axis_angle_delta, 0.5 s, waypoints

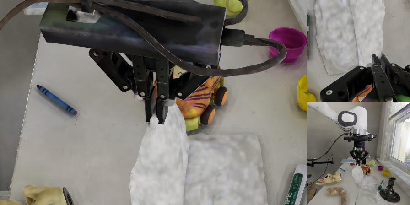R 454 -118 106, 3 -2 -100, -82 57 -4, 9. Camera 315 -473 470, 26 69 -68, 93 -36 0

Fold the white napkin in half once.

position: 2.7 -1.0 1.3; rotation: 0.97 0.23 0.00 1.3; gripper: 0.0
